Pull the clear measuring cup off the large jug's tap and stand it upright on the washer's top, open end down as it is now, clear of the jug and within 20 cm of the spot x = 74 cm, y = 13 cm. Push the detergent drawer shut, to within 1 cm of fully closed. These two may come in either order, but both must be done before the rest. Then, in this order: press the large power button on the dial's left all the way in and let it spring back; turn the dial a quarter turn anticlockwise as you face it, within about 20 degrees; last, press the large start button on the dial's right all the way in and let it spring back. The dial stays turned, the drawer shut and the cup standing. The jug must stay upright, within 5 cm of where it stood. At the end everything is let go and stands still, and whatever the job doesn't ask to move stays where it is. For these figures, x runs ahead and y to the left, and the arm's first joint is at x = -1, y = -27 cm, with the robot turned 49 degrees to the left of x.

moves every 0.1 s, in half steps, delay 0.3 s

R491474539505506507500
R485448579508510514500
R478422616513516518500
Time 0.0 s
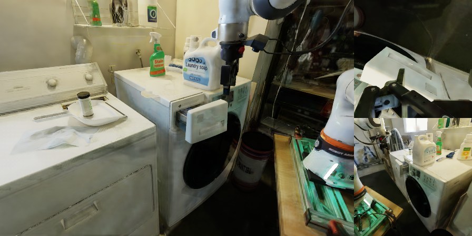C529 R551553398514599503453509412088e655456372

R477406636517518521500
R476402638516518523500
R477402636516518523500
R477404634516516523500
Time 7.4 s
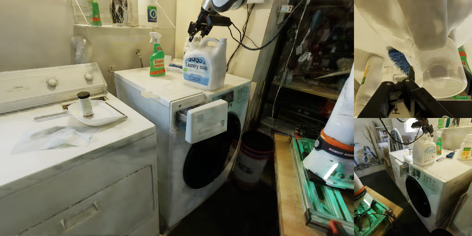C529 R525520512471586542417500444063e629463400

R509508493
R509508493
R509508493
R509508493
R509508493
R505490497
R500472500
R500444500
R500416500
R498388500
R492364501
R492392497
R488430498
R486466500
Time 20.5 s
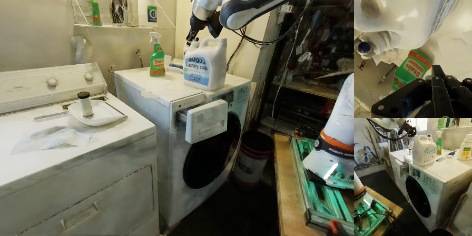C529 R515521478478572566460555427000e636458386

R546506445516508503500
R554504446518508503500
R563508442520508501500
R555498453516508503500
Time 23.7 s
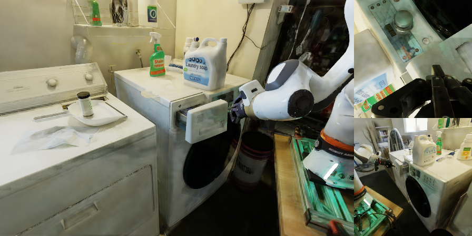C529 R563581422483547586471581450000e649457366

R469508503506504513500
R465502504506504513500
R462498506506504513500
R461496505504504513500
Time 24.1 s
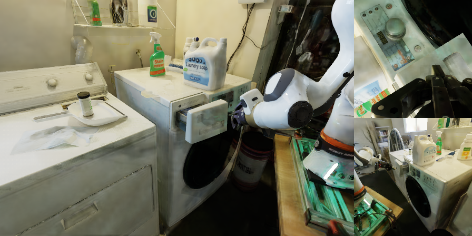C529 R565588421484548586471581450000e642457369

R461496505504504513500
R462494506506504513500
R462490508506504513500
R460486507506504513500
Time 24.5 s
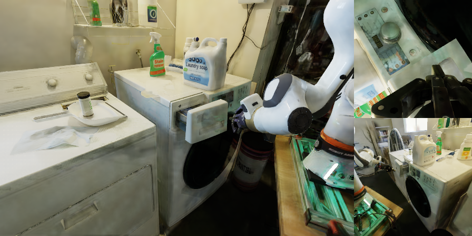C529 R566592420484548586471581450000e637458372

R458480509506502515500
R458476509506502515500
R458474509506502515500
R460474509506504513500
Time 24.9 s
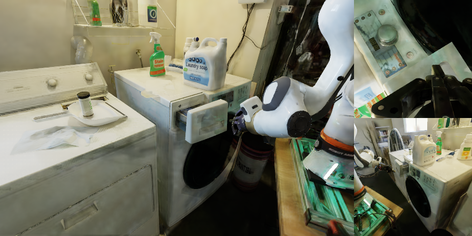C529 R566594420484548586471582450000e634458374

R464480508504502511500
R477488504503502507500
R489496502
hold
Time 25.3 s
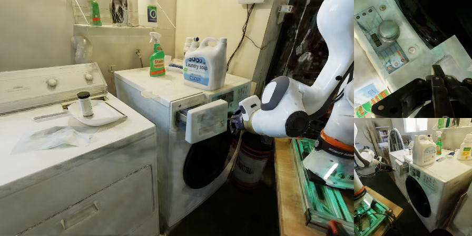C529 R563592421483546587468581451000e634458374

hold
hold
hold
hold
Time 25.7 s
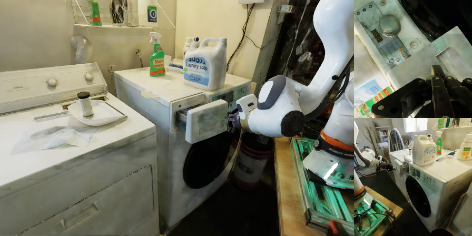C529 R561591421483544588465581452000e632459375

R495496517
R486496536
R477494553
R469496562
R456502568
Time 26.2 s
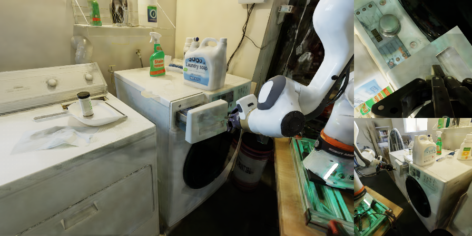C529 R560591422482544588466581452000e632459375

R445508570494500497500
R436510578494502497500
R436510578493502495500
R446510566493502495500
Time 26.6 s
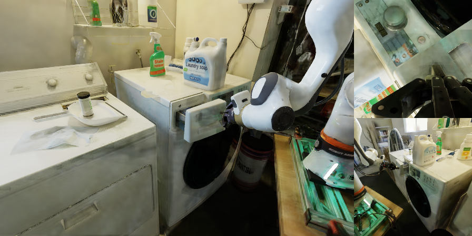C529 R556589430481542589465581454000e630459378

R454510557493500495500
R461510548495500495500
R466510543495498495500
R472510534495498495500
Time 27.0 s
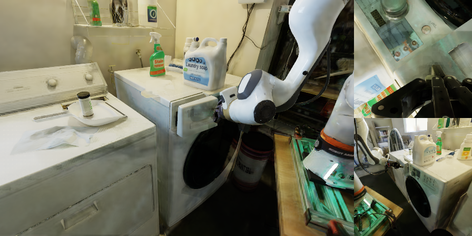C529 R548589439482542589464581454000e626461384

R475510530495498495500
R479510529495500493500
R479510527495500493500
R479510527495498495500
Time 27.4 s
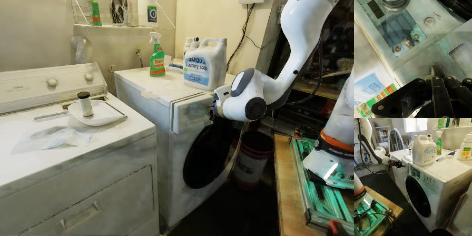C529 R544589444482542589463581454000e623462388

R479510527495498495500
R479510527495498495500
R484510522495498495500
R487510518495498495500
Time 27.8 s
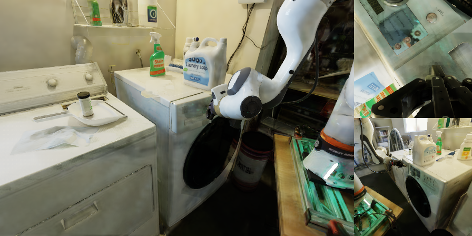C529 R542589446482542589463581454000e622463389

R489510514495498495500
R492510511495498493500
R492510511495498493500
R494510511495498495500
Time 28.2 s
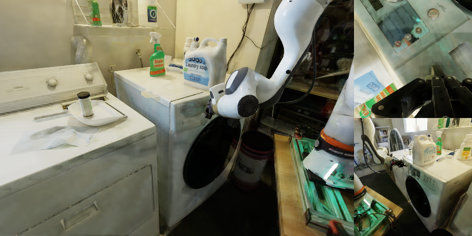C529 R541589448482542589463581454000e621463391

R494510509495498495500
R495508505
R498504502
hold
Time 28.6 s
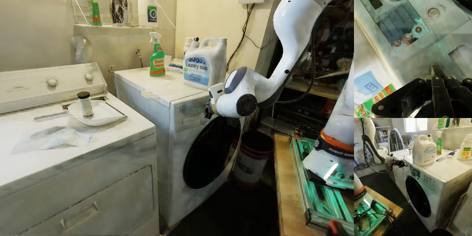C529 R540589449482543588465581453000e621463391

hold
R516502487
R535504472
R558518482
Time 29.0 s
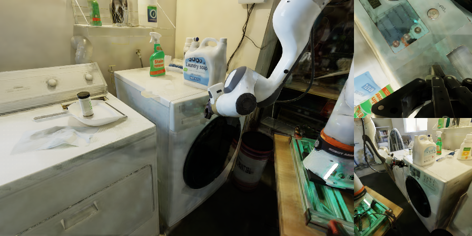C529 R540590449482544588466581452000e621464391

R580530493500498502500
R573524498
R580526510501498506500
R582526516503498507500
R569520512503498507500
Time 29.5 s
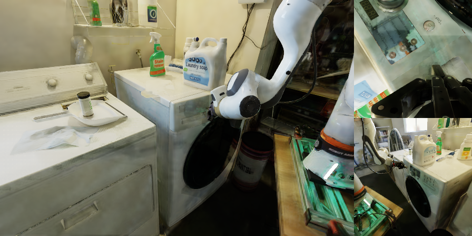C529 R545594449483545587468581451000e621464392

R571524514503500507500
R564526515501500508500
R558524516503500509500
R542518513503500507500
